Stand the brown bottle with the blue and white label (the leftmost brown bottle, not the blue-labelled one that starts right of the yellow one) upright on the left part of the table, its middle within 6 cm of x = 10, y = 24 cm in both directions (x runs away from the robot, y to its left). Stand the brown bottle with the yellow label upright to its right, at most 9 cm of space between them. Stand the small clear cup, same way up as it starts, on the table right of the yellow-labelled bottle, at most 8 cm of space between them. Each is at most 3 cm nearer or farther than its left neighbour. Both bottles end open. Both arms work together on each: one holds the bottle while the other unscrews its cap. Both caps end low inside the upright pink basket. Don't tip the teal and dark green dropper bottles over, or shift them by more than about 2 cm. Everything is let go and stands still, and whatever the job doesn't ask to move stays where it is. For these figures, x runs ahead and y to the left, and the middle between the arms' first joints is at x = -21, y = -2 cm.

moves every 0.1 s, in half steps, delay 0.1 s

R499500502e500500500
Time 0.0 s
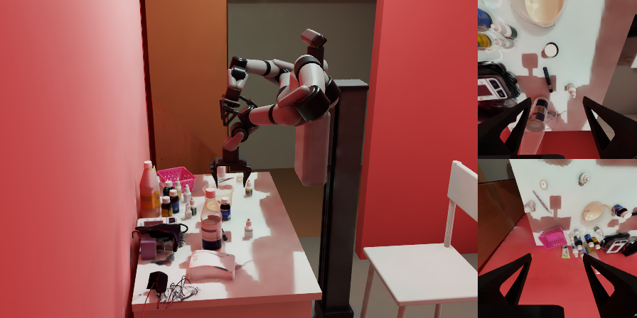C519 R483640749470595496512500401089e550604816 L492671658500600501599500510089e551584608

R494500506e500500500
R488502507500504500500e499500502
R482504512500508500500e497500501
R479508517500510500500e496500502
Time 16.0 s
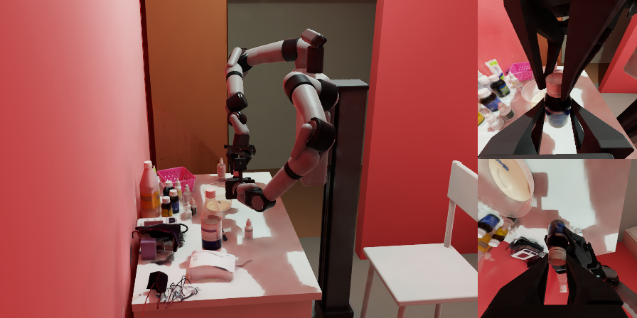C519 R496667676487592463593498463027e501581769 L497676681487516598599500513038e556607606

R503500502502458501490
R503500502502458501490
R503500502502458501490
R503498502503458502490e496504488
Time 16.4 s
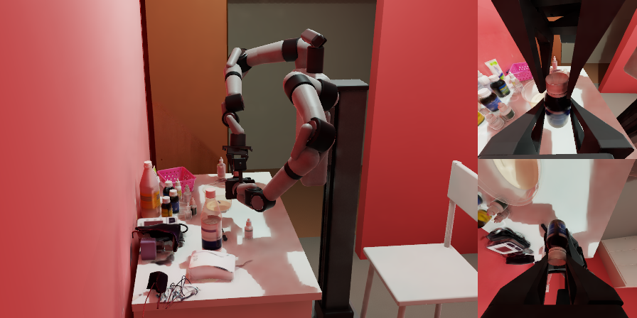C519 R497667676498591460600498492027e500581767 L497676681487516598599500513038e556607606

R503498499501458503490e496496483
R502494501502476501490
R499486502502492501490
R498486499
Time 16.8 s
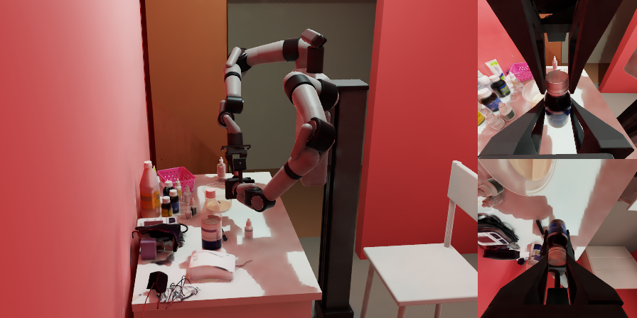C519 R497666676506592460599499514027e500580765 L497676681487516598599500514038e556607606

R499488502
R499486502e505476496
R498484503e508472495
R497484501
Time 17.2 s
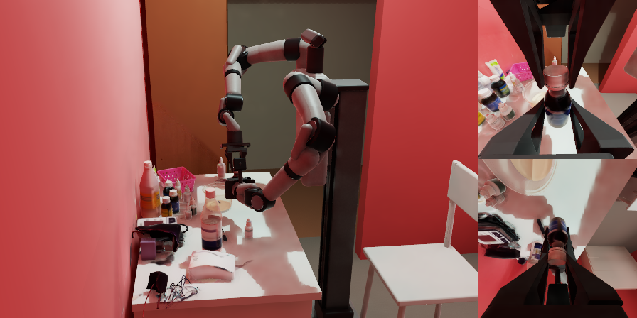C519 R497663676506592461599500514027e500577765 L497676681487516598599500514038e556607606

R503490499
R503488499
R502490501
R502494504
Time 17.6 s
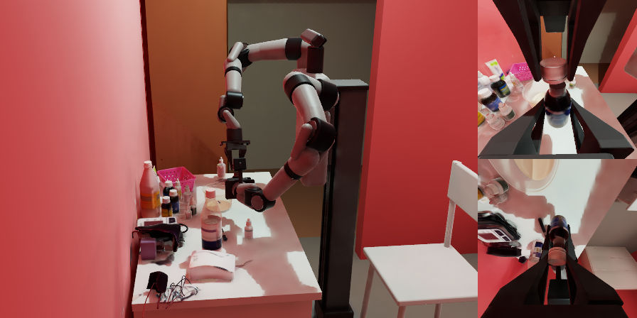C519 R496662676506592461599500514027e501575764 L497676681487516598599500514038e556607606

R503498502
R504498501
R504498501
R503498502
R504498501
hold
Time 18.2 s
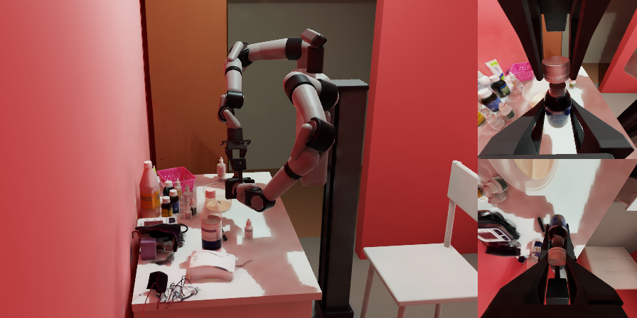C519 R497661676506592461599500515027e501574764 L497676681487516598599500514038e556607606

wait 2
R488502511500506500490 L501500496
R479506522500510500490 L500500493
R459514540502520501490 L499500473500494500490
R450518551503526499490 L499502454500490500490
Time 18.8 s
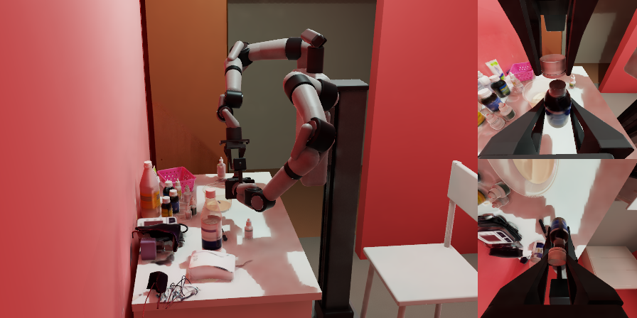C519 R495661678505592461599499511027e502574766 L497675680486516598599500514038e556607606

R449518548500524500490 L497506446500488500490
R448520550500526500490 L498506437500488500490
R447522552500528500490 L500504431500486500490
R444524557501528498490 L497506420498484499490
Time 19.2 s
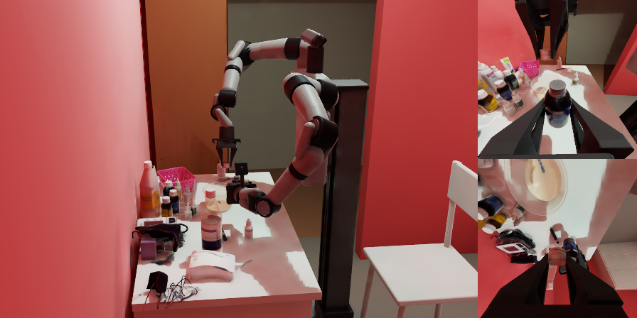C519 R486664687499592462600499495027e504574772 L496676670479515597598501521038e558606605

R462518537501518498490 L501504448498490499490
R463518538500518500490 L499504450500490500490
R457518544500522500490 L499502440502486501490
R444524557503528499490 L497506420500482500490
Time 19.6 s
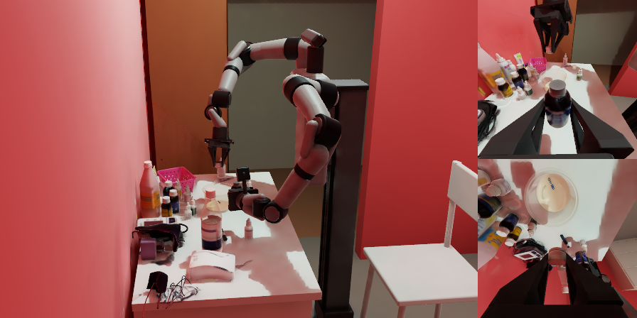C519 R479666694495593463598498482027e505575776 L496677658471515594596501530038e560604605

R459518540502520501490 L502506446499490497490
R466518538500518500490 L499504450498490499490
R457518544500524500490 L499504440500488500490
R443524558501530498490 L498508422500484500490
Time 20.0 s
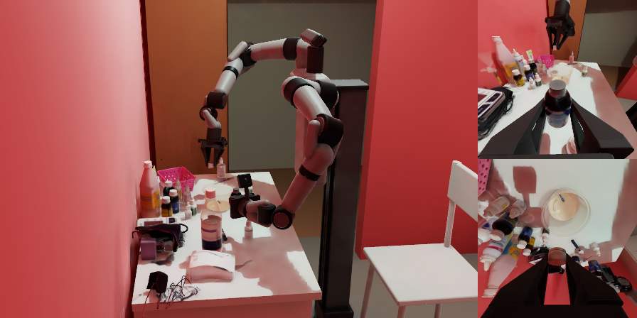C519 R472670703491593465595498469027e507576780 L495678647463515592593500538038e561604604

R459514540502520501490 L502506449498490499490
R465514535500518500490 L502518468500492500490
R459516540500522500490 L499530468502488501490
R442522556502528501490 L500544460500484500490
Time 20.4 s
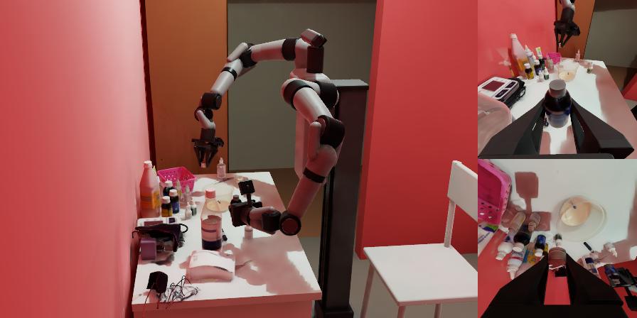C519 R464672711487594468590497456027e507578782 L495680636455516588589501545038e562606604

R460516543502518501490e502520516 L504528483501492498490
R464516536500518500490e501522513 L501536496502492501490
R461522546501522498490 L499554497502490501490
R449528564504528498490 L503574499503488499490
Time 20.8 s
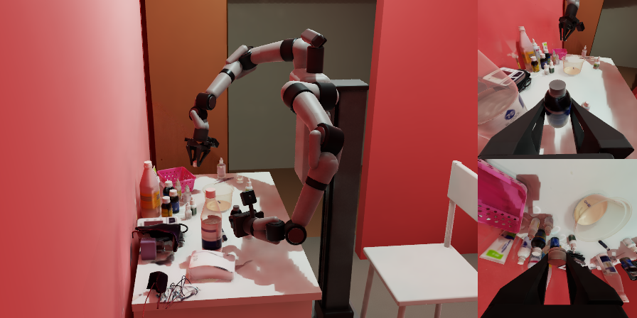C519 R455674718482593469583497444027e508581784 L495688632449516585586501551038e562612605

R467518548503518499490 L504548505503492499490
R469516540503518499490 L500532507
R461520546503522499490 L496526499499496502490
R447526563506528499490 L497538498499494502490
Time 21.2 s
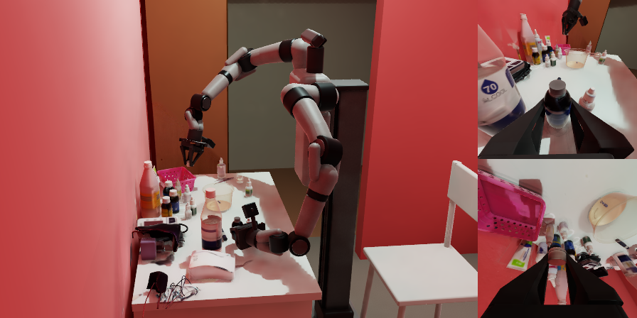C519 R447677726478594473574497433027e507583785 L495697632445516582583500556038e562621608

R471520541504516498490 L505528508
R473520535501516498490 L505516508
R463520538501520498490 L501506503
R452526555504526498490 L499504497
